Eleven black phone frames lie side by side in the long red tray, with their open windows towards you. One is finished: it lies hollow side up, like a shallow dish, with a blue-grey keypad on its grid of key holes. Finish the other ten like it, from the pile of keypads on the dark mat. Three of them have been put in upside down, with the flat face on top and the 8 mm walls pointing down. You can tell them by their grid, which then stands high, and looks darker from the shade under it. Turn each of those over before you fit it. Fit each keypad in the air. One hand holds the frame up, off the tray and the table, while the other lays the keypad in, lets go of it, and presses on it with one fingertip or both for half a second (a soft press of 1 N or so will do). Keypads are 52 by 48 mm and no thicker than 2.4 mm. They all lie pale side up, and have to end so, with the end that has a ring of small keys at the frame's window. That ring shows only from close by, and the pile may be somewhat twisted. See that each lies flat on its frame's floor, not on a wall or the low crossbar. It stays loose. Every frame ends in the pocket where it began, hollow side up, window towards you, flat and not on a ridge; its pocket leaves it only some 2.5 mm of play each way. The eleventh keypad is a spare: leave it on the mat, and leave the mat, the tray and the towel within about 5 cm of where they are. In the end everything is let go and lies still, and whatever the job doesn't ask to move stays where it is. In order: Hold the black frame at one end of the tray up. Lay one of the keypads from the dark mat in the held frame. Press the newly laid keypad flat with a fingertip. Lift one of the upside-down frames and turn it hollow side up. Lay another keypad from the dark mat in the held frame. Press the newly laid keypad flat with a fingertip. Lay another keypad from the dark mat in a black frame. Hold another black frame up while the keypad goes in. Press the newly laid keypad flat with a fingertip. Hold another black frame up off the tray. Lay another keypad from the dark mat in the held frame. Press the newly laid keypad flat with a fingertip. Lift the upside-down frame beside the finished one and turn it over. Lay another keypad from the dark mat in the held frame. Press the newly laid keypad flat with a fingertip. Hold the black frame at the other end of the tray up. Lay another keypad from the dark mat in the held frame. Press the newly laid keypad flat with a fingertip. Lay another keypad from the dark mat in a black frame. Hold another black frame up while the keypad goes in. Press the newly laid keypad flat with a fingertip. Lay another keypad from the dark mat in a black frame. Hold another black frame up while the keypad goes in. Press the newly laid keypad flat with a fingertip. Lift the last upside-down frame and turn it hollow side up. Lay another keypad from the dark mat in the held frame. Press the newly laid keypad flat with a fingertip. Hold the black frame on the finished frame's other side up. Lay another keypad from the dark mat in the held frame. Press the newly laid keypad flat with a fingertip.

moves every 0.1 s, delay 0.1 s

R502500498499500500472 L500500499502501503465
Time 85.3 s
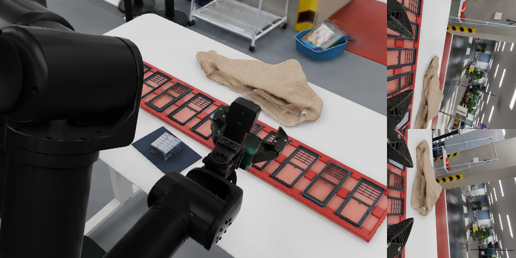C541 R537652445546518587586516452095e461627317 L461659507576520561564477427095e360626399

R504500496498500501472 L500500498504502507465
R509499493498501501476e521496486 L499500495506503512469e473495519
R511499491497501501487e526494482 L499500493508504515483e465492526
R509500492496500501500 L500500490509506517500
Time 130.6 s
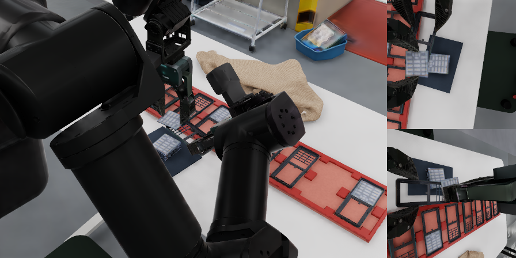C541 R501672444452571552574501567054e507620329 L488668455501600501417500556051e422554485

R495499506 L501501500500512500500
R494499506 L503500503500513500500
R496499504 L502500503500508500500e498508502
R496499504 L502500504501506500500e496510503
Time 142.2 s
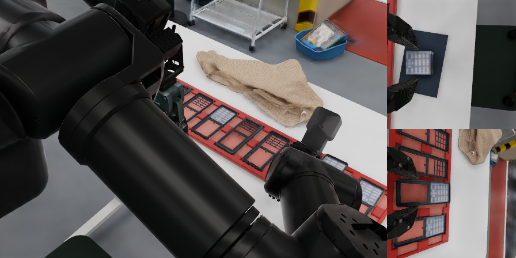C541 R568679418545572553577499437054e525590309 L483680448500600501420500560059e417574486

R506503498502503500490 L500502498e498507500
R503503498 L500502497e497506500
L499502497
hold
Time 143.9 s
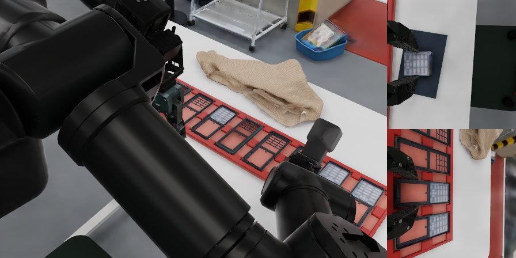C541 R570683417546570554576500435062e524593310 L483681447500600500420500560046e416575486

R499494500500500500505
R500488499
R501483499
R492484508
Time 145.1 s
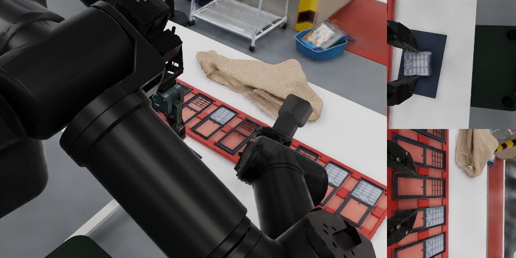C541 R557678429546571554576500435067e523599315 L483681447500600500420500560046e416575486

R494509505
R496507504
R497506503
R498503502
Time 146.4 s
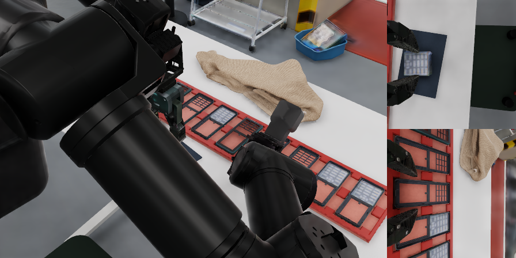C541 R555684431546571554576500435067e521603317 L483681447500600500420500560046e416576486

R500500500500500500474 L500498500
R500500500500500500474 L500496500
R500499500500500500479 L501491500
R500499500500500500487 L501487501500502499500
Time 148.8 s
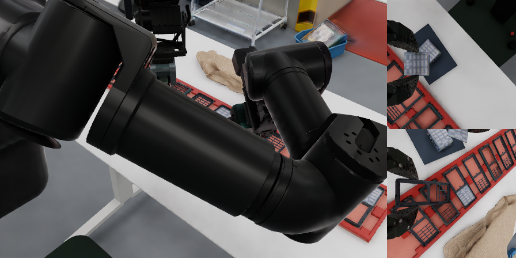C541 R522672444485588544596502529054e536590339 L482668455501600500491500600047e423565485

R482499509502482503490 L502498504500512500500e504505497
R482500508502482503490 L503498504501512500500e505506496
R482501507502482504490 L503500501499512500500
R482500509504482504490 L501500501499512500500
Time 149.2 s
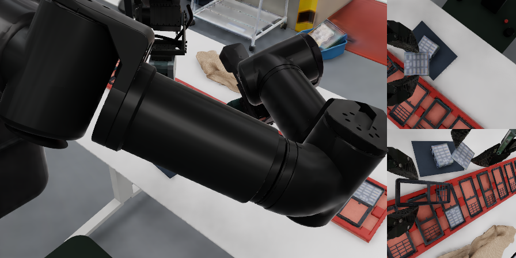C541 R513671447468585541584506554054e537589343 L482668457500600500509500600047e425565484

R484501508505482503490 L501499503500512500500
R483501508505482504490 L501499501500512500500
R483501508505483504490 L502499501500512500500
R485501508505486504490 L501500501499511500500
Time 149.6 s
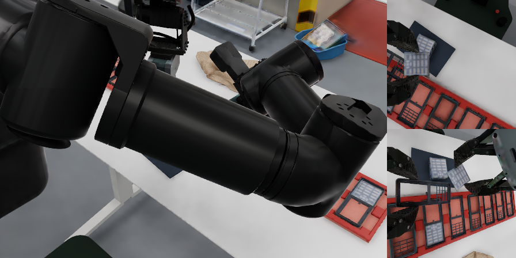C541 R505671451452580537566505575054e537590347 L483668459500600500525500597047e426565483

R491501505504491503490 L501499499499507500500
R493501504503493502490 L500499499500506500500e502488500
R492501503503492502490 L500500500500506500500e503485500
R491501504504493503490 L501499503501506499500
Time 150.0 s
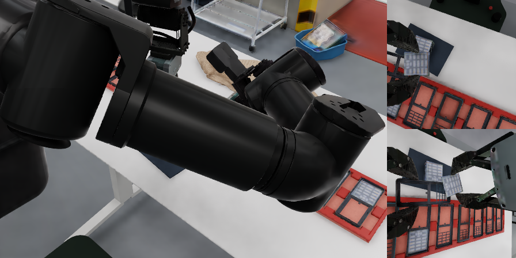C541 R500671453444575534555503583054e536591350 L483668459500600499535501594047e426563483

R494502503503495502490 L500499503501505499500
R495502502502496501490 L500499501500504500500
R495500503502495502490 L500499501500504500500
R495501502503495502490 L500499502500504500500
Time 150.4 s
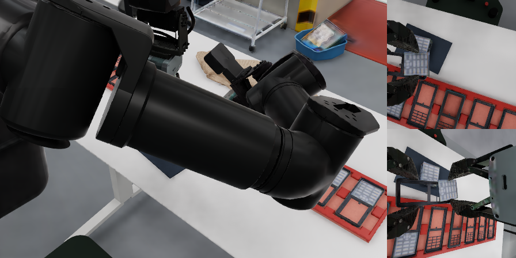C541 R498671454439572533549501587054e535593352 L483668460501600500540500592047e427561483

R495501502503495501490 L500499501500504500500e502490499
R497501500 Le502491499
hold
hold
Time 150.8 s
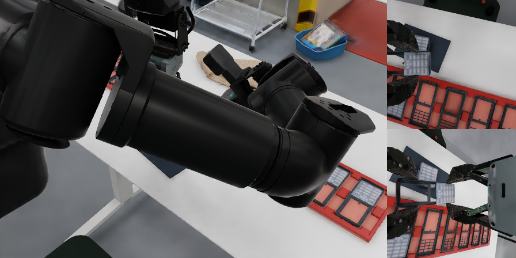C541 R497671454437571532545499589054e534594354 L483668461500600500543500590047e427559482

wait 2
L502501498
L503504498
L503507498
L502509499
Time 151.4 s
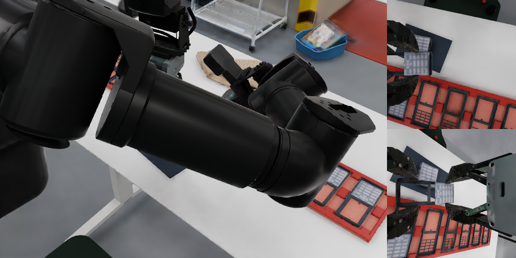C541 R497672454437571532545499589054e534594354 L484669460501600500544500590047e428559482

L501507499
L500504500
L499503500
L499503500
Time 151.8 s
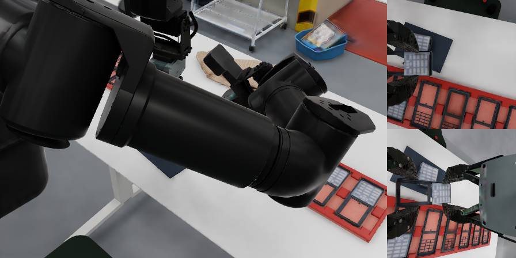C541 R497672454437571532545499589054e534594354 L484670460501600500544500590047e429560481

L499502500
hold
hold
L499501500500500500514
L499501500500500500508
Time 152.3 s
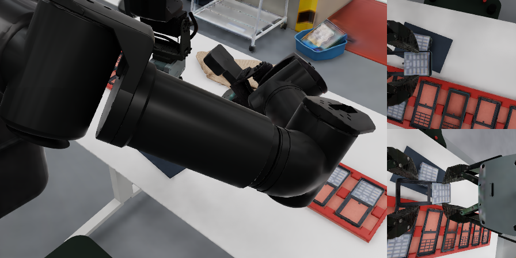C541 R497672454437571532545499589054e534594354 L484671460501600500544500590049e429561481

L499499500500500500505
L500497500
L500497500500500499469
L501498501501500499469
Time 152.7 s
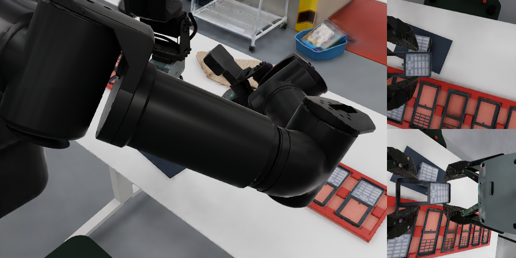C541 R497672454437571532545499589054e534594354 L484671460501600499544500590048e428561481

L501501501500500500476
L501503501500500500491
L501504503
L500504501
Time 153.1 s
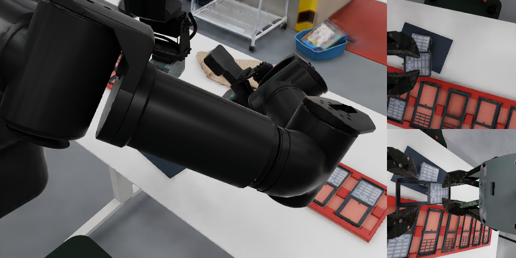C541 R497672454437571532545499589054e534594354 L484671460501600500544500590025e428561481

hold
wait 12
L500496500
L500493500
R501500500499501500490 L500486500
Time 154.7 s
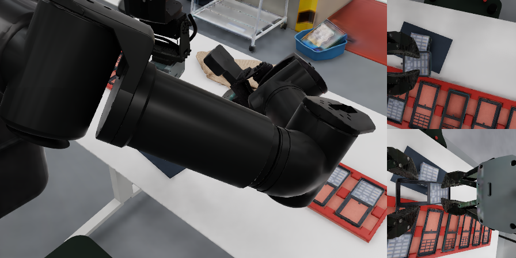C541 R496671454437571532545499590054e534594353 L484671460501600500544500590025e428561481

R503501499499502500490 L501481500500499500500
R511503496496508497490 L501484499500494499535
R517503492492513495490 L501490497500489499535
R519501490492515494490 L499496496500486500527
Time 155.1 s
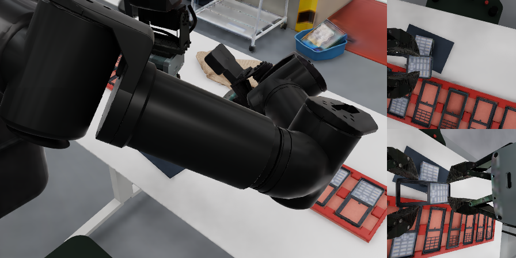C541 R500672453442574534554503584054e535592351 L484666459502600500536499593049e428559482

R521500491493516494490 L499499495499485501511
R521501489493517495490 L499499494499485500500
R521500490493518495490 L499499496500485500500
R521500490494518495490 L497499495499486500500
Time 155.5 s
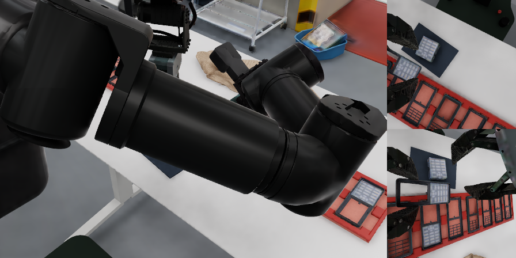C541 R509672450458582539574506568054e537589346 L484666457501600501515499599059e427560482

R520501490495518495490 L498500496499486500500
R521502489496518495490 L497500495499485501500
R521502488496518496490 L498499494499485501500
R521502488497519496490 L498499495500486500500
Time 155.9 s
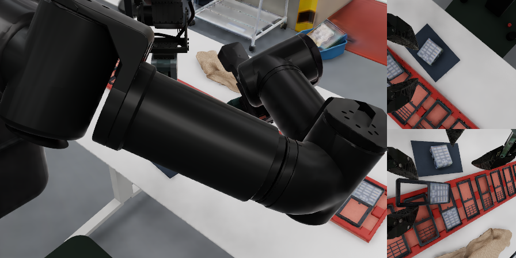C541 R517672447474587543589504546054e537589342 L484666455501600500494500600059e425562484

R521501489498519496490 L497500495500486500500e489510506
R521501488499519496490 L497501493499486500500e488513506
R522502488499519496490 L498502491498486500500
R521503487500519497490 L499502492498486500500
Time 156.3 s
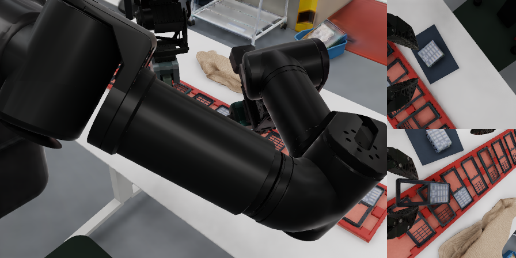C541 R526671443492588547598498519054e535592337 L484667453501600501473499596059e421565486

R521503488501519497490 L498503493499486500500
R521505487502520498490 L498505493499486500500
R521505487503519498490 L498505492499486500500
R521507486503519498490 L498506493499485500500
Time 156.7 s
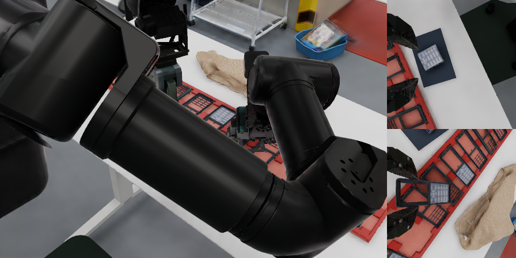C541 R534672440509586551599494491054e532595331 L483669452501600501453499589059e418568487

R521507486504519498490 L498507492499486500500
R520509486505518498490 L498509492499486500500
R520510485505518498490 L498509492499486500500e491518500
R518511485506518498490 L498511493499486500500e491519500
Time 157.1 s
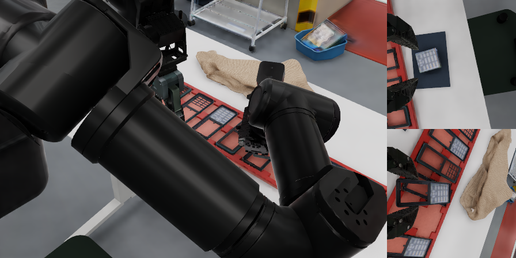C541 R544673437527580554593494464054e528598324 L483673450501600502436499577059e416573487

R517511486506516498490 L499511492498486500500
R510510488503509499490 L499506494499492500500
R509509490502507499490 L499505496499494500500
R512508492503508499490 L500506497499494500500
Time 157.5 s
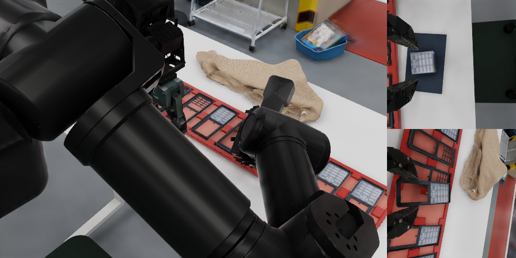C541 R549675434537575555585496448054e524600318 L483677448501600501425500567059e414578487

R510511491503508499490 L499507497499495500500
R508509492503507499490 L499505497500496500500
R505508493501505499490 L500503498
R505507494501504499490 L499503498499499500500
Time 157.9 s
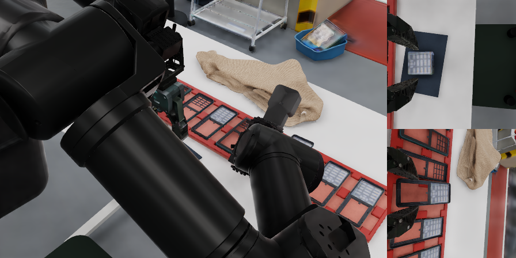C541 R552677432543572555580498440054e522601316 L483680447500600501422499562059e414580486

R505507495502504500490 L500503498
R505509493502504500490 L500504499
R505508494501503499490 L500504499
R502507495 L501502499
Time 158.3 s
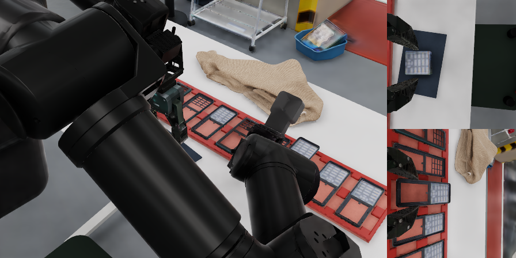C541 R554679431546569555576500435054e521602315 L483681447500600501421500562059e413581486

R501504497 L501500498
R500503497 L501499499
R500503497 L501499498
R500503497 L501498498
R500503497 L501498498
R500503498 L501499499
R500502498 L501499499
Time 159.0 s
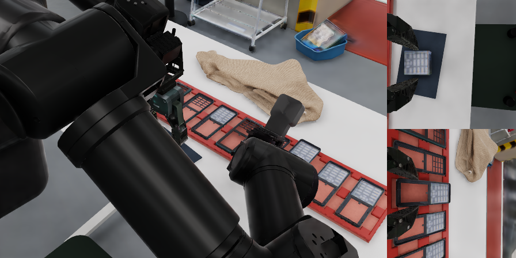C541 R555679430547569555576500435054e520603315 L483682447500600501421500562059e414581486

hold
hold
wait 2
R500503500 L500499500
R499505500 L500498500
